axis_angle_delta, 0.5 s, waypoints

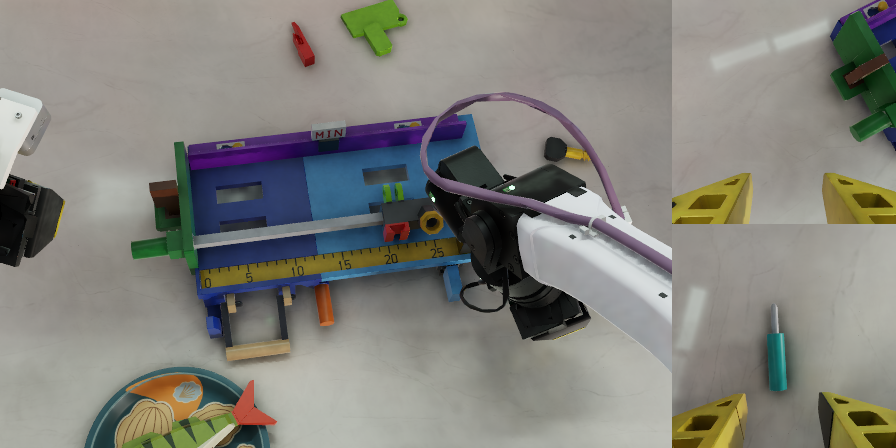R 278 -264 54, 10 -49 -86, -97 -23 2, 35. L 326 245 180, 47 -17 -86, -34 -94 0, 35. Camera 3 2 859, 40 -5 -91, -3 -100 4

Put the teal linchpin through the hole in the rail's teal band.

right position: 0.2 0.3 -0.2; rotation: 0.69 -0.70 0.20 1.2; gripper: 3.5
left position: 0.0 0.0 0.0; rotation: -0.53 -0.71 -0.46 0.1; gripper: 3.6
